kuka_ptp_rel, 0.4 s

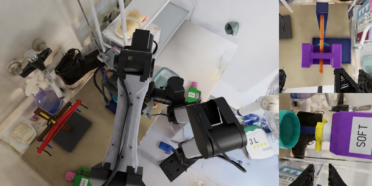R joints -21 89 16 57 -56 -104, 337 -128 296, 80 58 -18, 15 10 98, 19. L joints -44 110 119 -82 -25 -56, 345 -80 428, 48 13 -87, 27 -96 1, 85. Camera 71 30 987, 32 -23 -92, -58 -81 0

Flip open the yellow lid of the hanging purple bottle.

R: GRIP(18.7)
L: PTP_REL {A1 1.81, A2 -0.25, A3 -6.61, A4 7.30, A5 0.39, A6 1.98}
L: GRIP(85.9)
